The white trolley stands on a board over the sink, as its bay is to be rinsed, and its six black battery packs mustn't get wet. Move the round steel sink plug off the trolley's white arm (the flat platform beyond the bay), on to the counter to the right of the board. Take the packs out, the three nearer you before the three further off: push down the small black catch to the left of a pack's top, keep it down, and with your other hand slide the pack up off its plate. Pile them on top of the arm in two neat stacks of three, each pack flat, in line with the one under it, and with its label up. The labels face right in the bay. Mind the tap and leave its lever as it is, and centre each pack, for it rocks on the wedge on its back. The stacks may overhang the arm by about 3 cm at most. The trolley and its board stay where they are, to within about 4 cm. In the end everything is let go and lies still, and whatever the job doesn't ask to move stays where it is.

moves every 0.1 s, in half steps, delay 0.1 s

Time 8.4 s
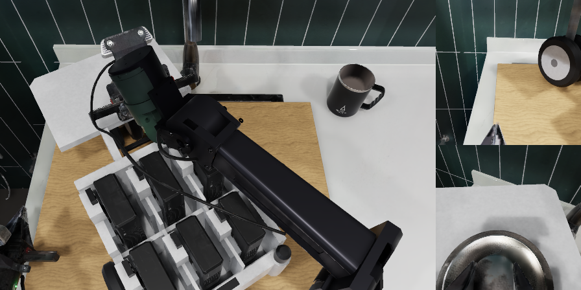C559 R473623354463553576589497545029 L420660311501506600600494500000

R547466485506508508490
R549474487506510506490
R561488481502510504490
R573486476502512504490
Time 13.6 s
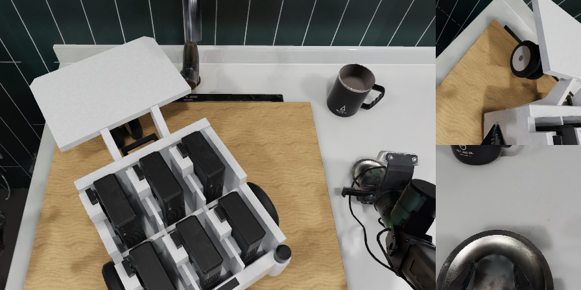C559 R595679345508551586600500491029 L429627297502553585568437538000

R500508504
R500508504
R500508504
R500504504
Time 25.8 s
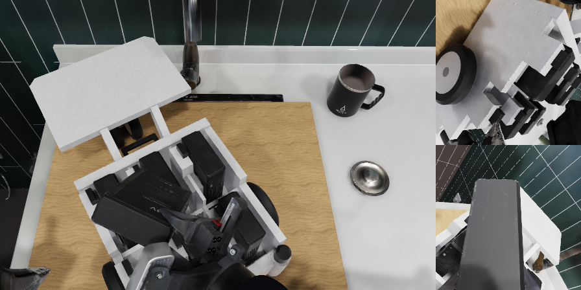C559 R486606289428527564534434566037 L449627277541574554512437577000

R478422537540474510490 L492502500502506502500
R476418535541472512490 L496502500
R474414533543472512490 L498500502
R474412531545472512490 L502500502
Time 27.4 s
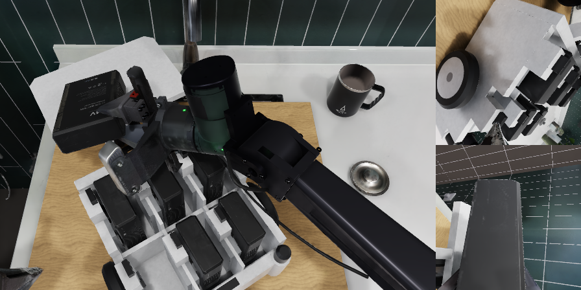C559 R463607328411535527472408527037 L447627277541574553513437576000

R473424513529480512490
R486422491523486517490
R491418479521486523490
R489412481523488525490
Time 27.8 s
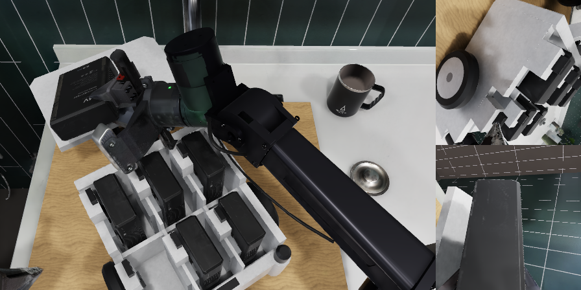C559 R461609332412539525466409523037 L447627277541574553514437576000

R489412483523488525490
R491412485523490525490
R493418488521492523490
R494434492517494519490
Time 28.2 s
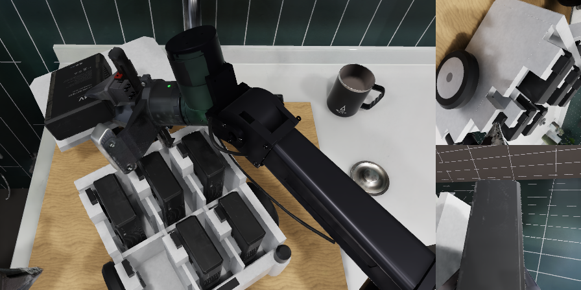C559 R460603331409533523470406518037 L447627277541574553514437576000

R496458498511498513490
R498484504506500504490
R481516523500502496490
R464536538498502492490
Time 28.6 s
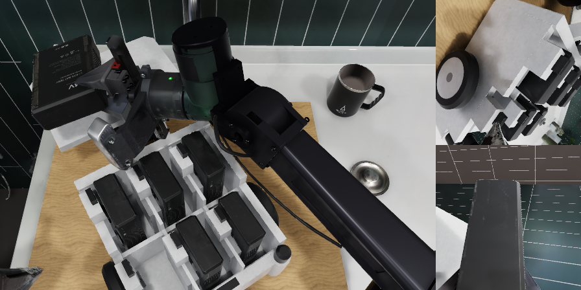C559 R458597331406526523476404512037 L447627277541574553514437576000

R457554546497502490490
R470552534495502488490
R481544523494502492490
R485532517
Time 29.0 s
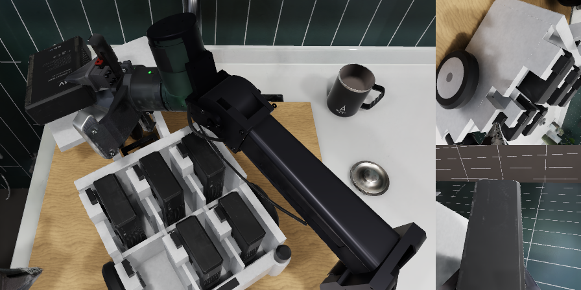C559 R452606337408533522470406515037 L447627277541574553514437576000

R485524515500500498490
R483528515
R485530513
R489522511
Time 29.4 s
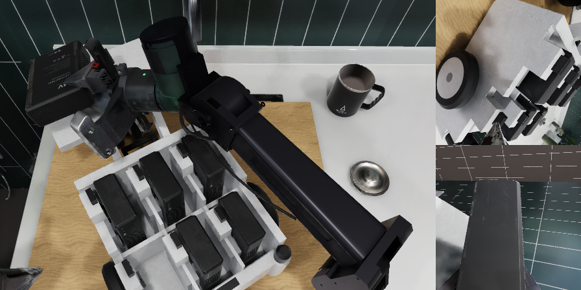C559 R450610339408534522469406515037 L447627277541574553514437576000

R489516509
R489518509
R489522511
R489524511
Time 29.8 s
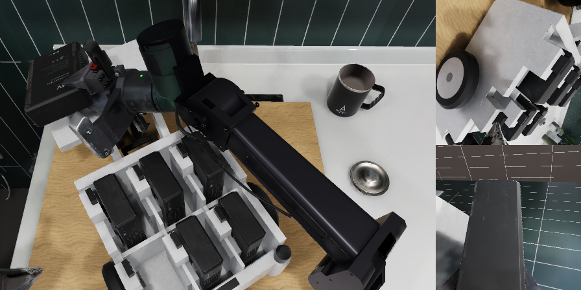C559 R449611340408533522470406514037 L447627277541574553514437576000

R494520508
R496514504
R498508504
R498506504
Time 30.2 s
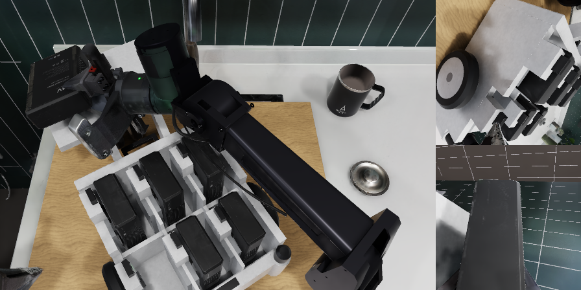C559 R448613341408533522469406515037 L447627277541574553514437576000

R498506504
R498506504
R498506502
R498506502
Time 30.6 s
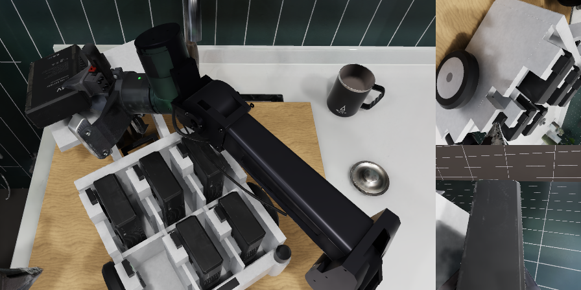C559 R448613341408533522470406514037 L447627277541574554514437576000

R500504502
hold
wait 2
R496506502498494500490
R494512502496488500490
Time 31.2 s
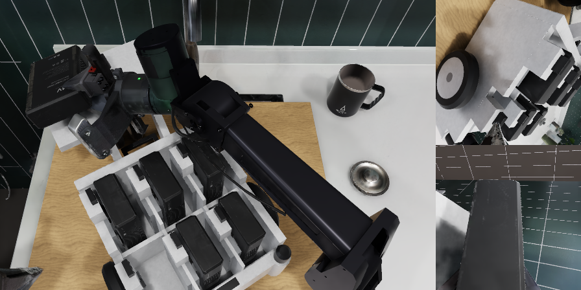C559 R447614341408533522469406514037 L447627277541574554514437576000

R496516500496488500490
R500514494496492500490
R502534496491498489522
R500562496485498477522
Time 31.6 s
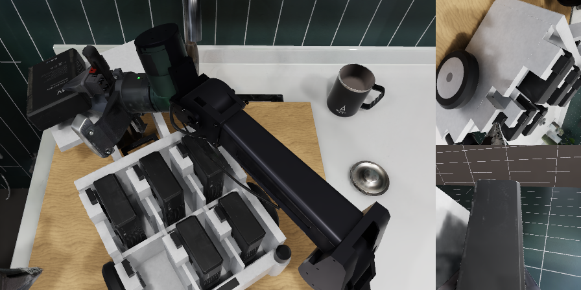C559 R447616342407533518469406513040 L447627277541574554514437576000

R500588496478498465518
R502624494470502454500
R518612493472504462500
R536580492479506473500
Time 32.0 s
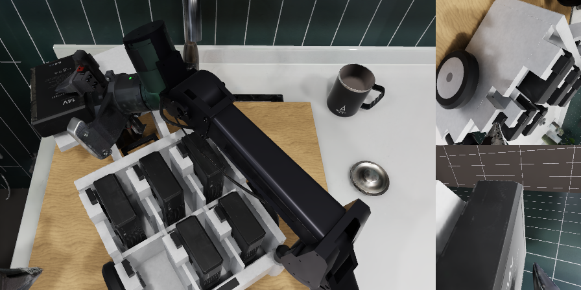C559 R445624342412545514457411516059 L447627277541574554514437576000

R545548490483504483500
R551548487481504481500
R553544485479504483500
R551540483479502483500
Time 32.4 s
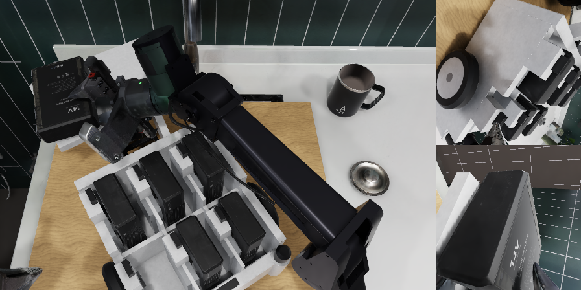C559 R451622342412545516457411516059 L447627277541574554514437576000

R553526481477502481500
R561514479475502479500
R553524481473502477500
R552540461463514484500
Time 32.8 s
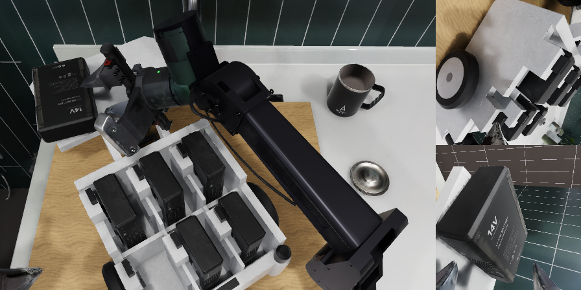C559 R458612341411543517459410514059 L447627277541574554514437576000

R555556441453526489500
R538554456461522488500
R538540460464526492500
R549554451456532492500
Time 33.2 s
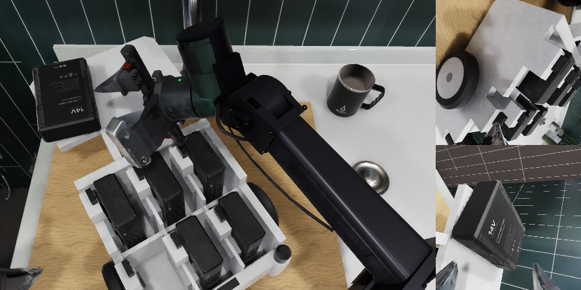C559 R465610333411541521465411529059 L447627277541574554514437576000

R555550441450536495500
R553542441452538499500
R553560449450540497500
R551572453450538495500
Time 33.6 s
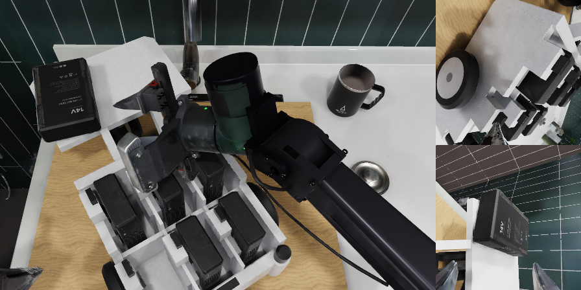C559 R473606321412536531482415549059 L447627277541574554514437576000

R550580457450538495500
R548584457450540495500
R548584459450540495500
R550586461452540493500
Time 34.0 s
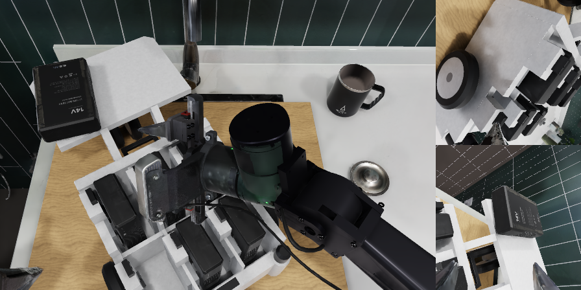C559 R481608311415534541502425566059 L447627277541574554514437576000

R550588461452540493500
R550590459454540494500
R552590461454540494500 L516500505
R552590461454540492500 L532498508500496500500
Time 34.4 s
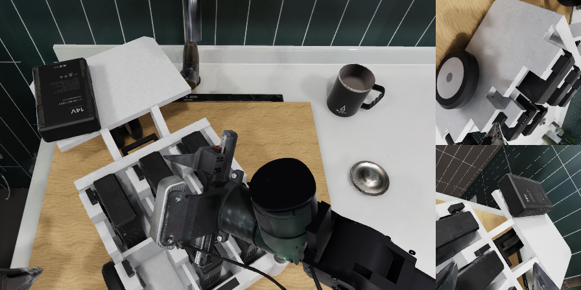C559 R488610302420533551523439576059 L448628277541574553514437576000

R552592463456538490500 L555496515498492500500
R552594467459536486500 L565494520498490498500
R543588478467530482500 L553494517498492496500
R543588478469530482500 L553492515500492496500
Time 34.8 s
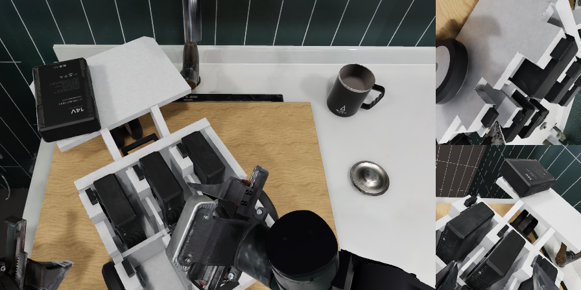C559 R494612295426535557541456580059 L459628280538575554513438578000

R546590472467532482500 L561490517500490498500
R543586478471528480500 L551492515498490498500
R539588486473530481500 L553494515498490498500
R539590486471532480500 L559492517498490498500
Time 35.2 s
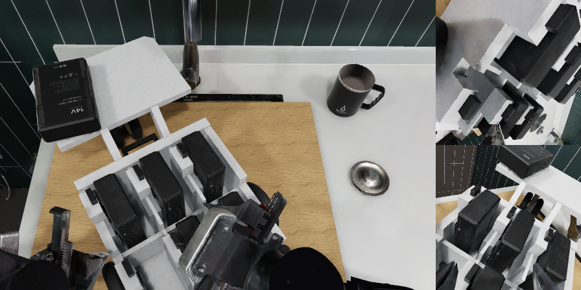C559 R498616289431539561554471579059 L470627283535576555510439579000

R535586490475528479500 L551494515500492496500
R532590496475532479500 L549496517500494496500
R528592500475534481500 L551496519500492498500
R530584502481528479500 L541500516500494498500
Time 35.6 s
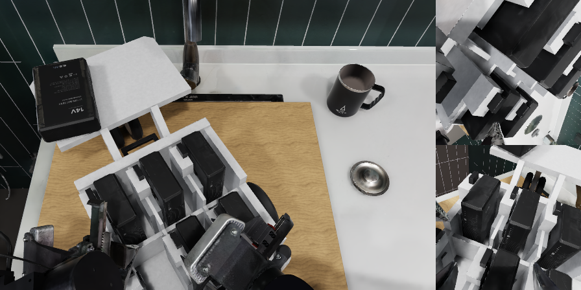C559 R500621287438545564566486574059 L481628286532577555507439579000

R530582504483526479500 L527506515
R530582502483528479500 L523506517
R530582502483526479500 L523510517500496498500
R532572504487520475500 L516508509
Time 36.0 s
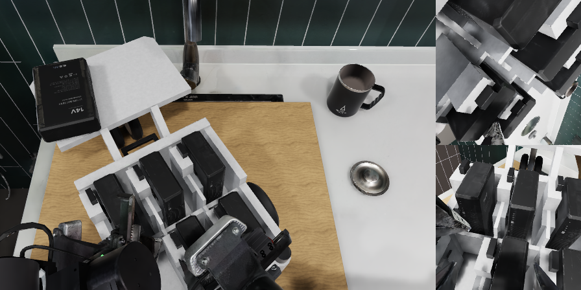C559 R500626286442549565574498567059 L487630289532576556505439579000

R532568506491518475500 L510508507
R532566506491518473500 L508508508
R532564506491518473500 L508510508
R532564504493518474500 L508510506
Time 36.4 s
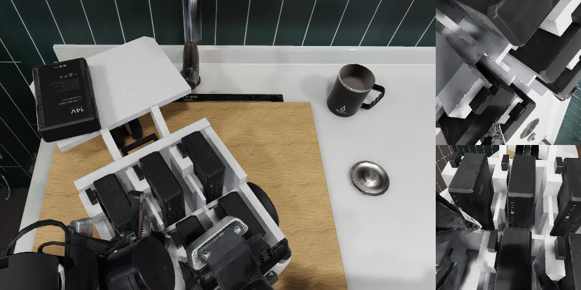C559 R500629286446552566579504562059 L489631291531576557505439579000

R534560504493518476500 L508510506
R534560506493516474500 L510510507
R536558506496514472500 L508506504
R536552506500510472500 L504502500
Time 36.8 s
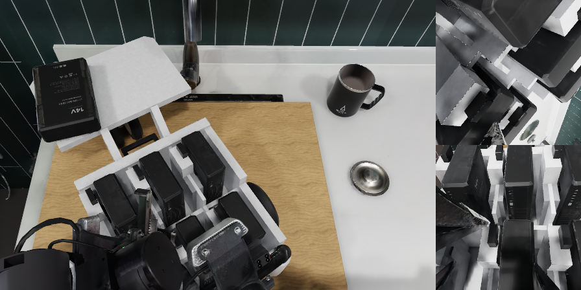C559 R499632285448555566582510557059 L490633292531576557505439579000

R536548508502508472500
R534546508504508470500
R534548508504508470500
R534548508502508470500
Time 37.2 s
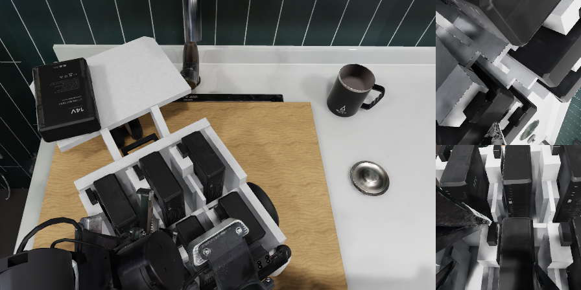C559 R500633285450555567583508555059 L491633292531576557505439579000

R530538506501504474500
R524528503501502480500
R518518501501502486500
R512512501500500492500
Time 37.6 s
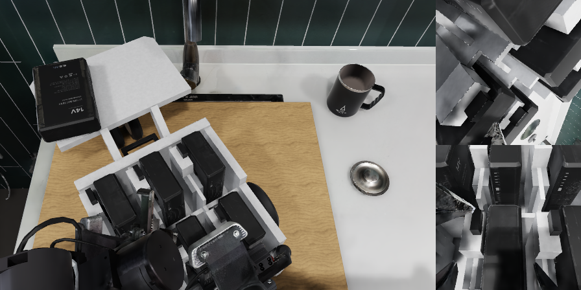C559 R503637286456559568584500554059 L491634292532576556505439579000

R506506500
hold
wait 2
R498524506 L500514502
R493550512 L502528502
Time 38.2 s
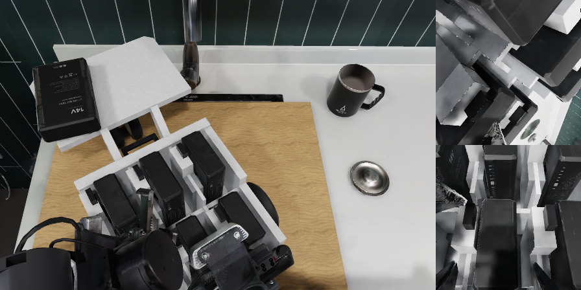C559 R504639287458560568584498554059 L490634292532576556505439579000

R489556509 L504532502
R488548503 L504530500
R490524499 L504528500
R492506500 L502532498
